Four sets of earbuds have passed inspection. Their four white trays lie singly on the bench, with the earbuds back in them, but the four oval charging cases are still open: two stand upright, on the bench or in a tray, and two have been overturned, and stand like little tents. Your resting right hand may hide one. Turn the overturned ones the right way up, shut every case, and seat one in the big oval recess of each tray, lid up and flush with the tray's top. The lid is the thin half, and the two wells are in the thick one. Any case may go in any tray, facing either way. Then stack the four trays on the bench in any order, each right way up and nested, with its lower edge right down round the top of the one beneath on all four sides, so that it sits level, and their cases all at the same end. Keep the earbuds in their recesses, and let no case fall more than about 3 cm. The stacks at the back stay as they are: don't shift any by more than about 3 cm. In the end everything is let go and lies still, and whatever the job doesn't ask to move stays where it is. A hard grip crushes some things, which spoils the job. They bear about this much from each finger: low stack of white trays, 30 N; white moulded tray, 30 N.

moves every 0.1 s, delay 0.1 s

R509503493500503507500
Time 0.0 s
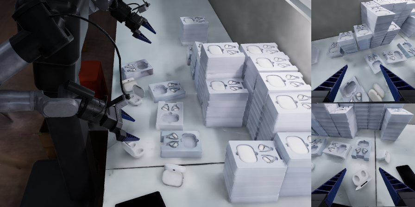C538 R484696462580558518522501402104e369633436 L500665595581556484479502402103e381641606

R518506486500506514500
R527501483500507514500
R527501483500506514500
R527501483499506514500e562533481
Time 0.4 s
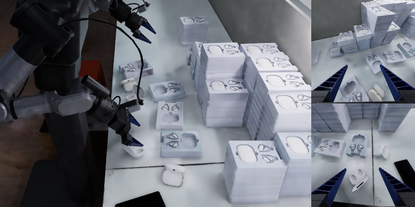C538 R489700456567573513513505401104e381644434 L500665595581556484479502402103e381641606

R527503482499507515500e567526481
R527504482499506515500
R527505481499506515500
R526508481499507515500
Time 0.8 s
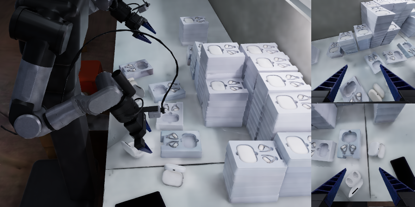C538 R499702450549587507503506400104e407654429 L500665595581556484479502402103e381641606

R525509481499507515500
R524512482500507516500
R524514481500508516500e558487490
R522515483500507515500e551483490
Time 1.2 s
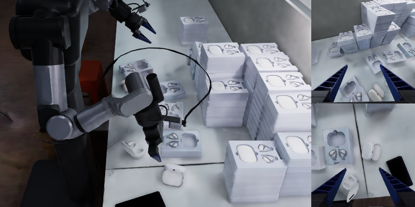C538 R508707443529596503492506401104e431655427 L500665595581556484479502402103e381641606

R517515484499505513500
R513513489499504511500
R507507494499502506500
R506505495500502505500e516488493
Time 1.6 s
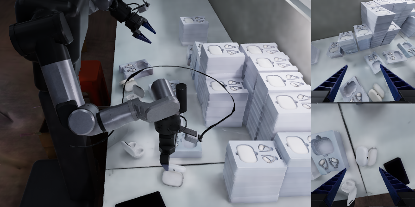C538 R515712437513599501484503401104e447649426 L500665595581556484479502402103e381641606

R506506494500502505500e518485491
R508505492499502505500
R506505496499502504500
R505504496500501503500
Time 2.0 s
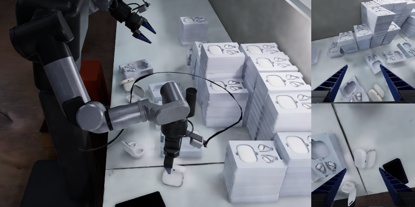C538 R517714435506600500481501402104e454645425 L500665595581556484479502402103e381641606

R504504497500501503500
R504503498500501503500e511490496
R504503499500501502500e511489495
R504503494499501502500
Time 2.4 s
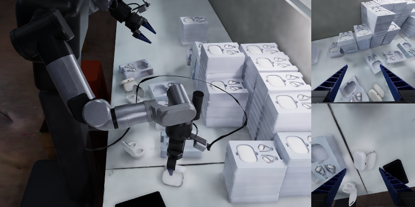C538 R518716435502600501479501402104e458642425 L500665595581556484479502402103e381641606

R502502497
R502500499
hold
hold
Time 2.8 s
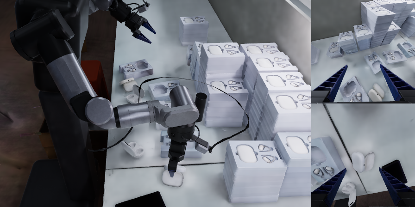C538 R519716433500600500478500402104e460641425 L500665595581556484479502402103e381641606

hold
R500504500
R499508499
R498510499
R497511499500501501500
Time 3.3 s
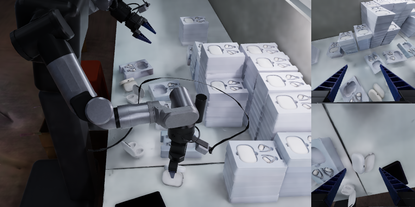C538 R519718433501600500479500402104e460641425 L500665595581556484479502402103e381641606

R497511500
R497511500
R498510500e500498497
R497510499e501497497
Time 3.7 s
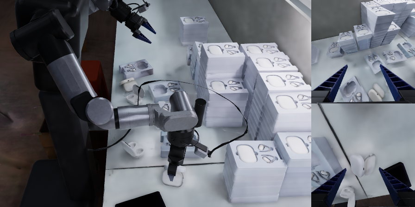C538 R519722433500600501478501402104e460641426 L500665595581556484479502402103e381641606

R499509497
R500509499
R500509501
R500508501
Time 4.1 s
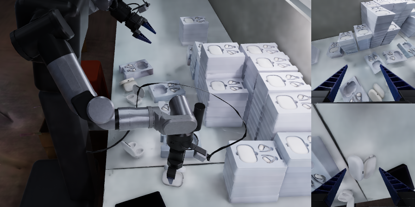C538 R518726433500600500478500403104e460641425 L500665595581556484479502402103e381641606

R500506501
R500506500
R500506501
R500506501
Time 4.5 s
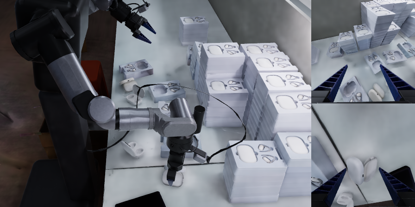C538 R518729433500600500478500403104e460641426 L500665595581556484479502402103e381641606

R500504501
R500502500
hold
hold
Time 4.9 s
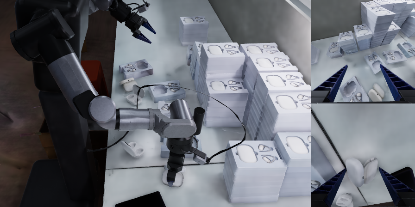C538 R518730433500600500478500403104e461641427 L500665595581556484479502402103e381641606

hold
R500500501500500500460
R500500501500500500460
R500500501500500500460
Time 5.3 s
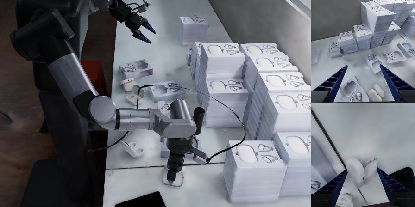C538 R518730433500600500478500403081e461641427 L500665595581556484479502402103e381641606

R500500500500500500460
R500500500500500500460
R500500500500500500460
R500500500500500500472
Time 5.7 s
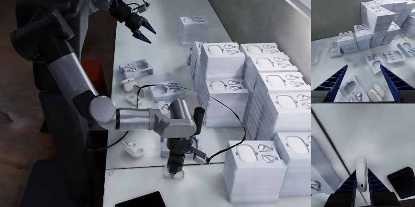C538 R518730433500600500478500403026e461641427 L500665595581556484479502402103e381641606

R500500500500500500477
R500500500500500500477
R500500500500500500477
R500499500493500502490
R500498501485500503490
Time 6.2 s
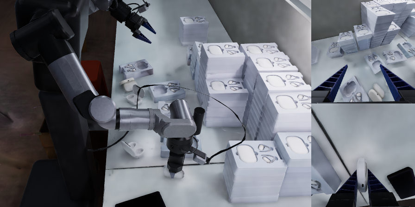C538 R518730432500600498477498403024e461641428 L500665595581556484479502402103e381641606

R501498504483500504490
R500498503484500504490
R500497501483500504490
R499497501483499505490
